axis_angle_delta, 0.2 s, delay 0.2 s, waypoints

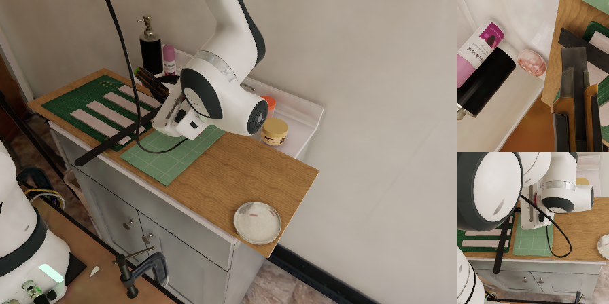R 445 60 111, 23 93 -28, -82 3 -57, 31. Camera -36 -420 533, 63 34 -70, 53 -85 7

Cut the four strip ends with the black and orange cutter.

position: -0.3 0.0 0.5; rotation: -0.92 -0.13 -0.36 0.3; gripper: 1.2
